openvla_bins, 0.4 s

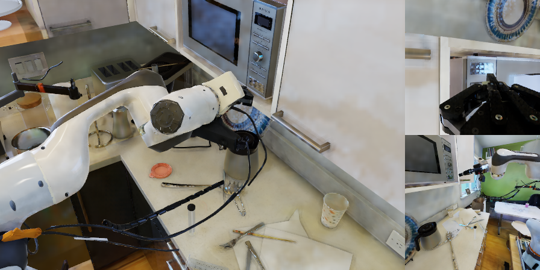R 110 -122 914, 52 -26 81, -84 -33 44, 0. Camera 1032, 0 -80 -60

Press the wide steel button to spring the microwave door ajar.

144 122 147 128 128 128 0
